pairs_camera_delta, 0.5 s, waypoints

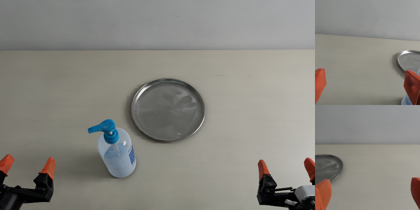R 288 137 535, -3 -71 70, 100 -3 1, 99. L -291 131 543, 12 -70 70, 99 3 -14, 99. Camera 727, 0 -54 -84

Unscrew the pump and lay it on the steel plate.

L: position x=+42 y=+4 z=-10 rotation rx=+1.3 ry=+5.8 rz=+12.7 grip=-10
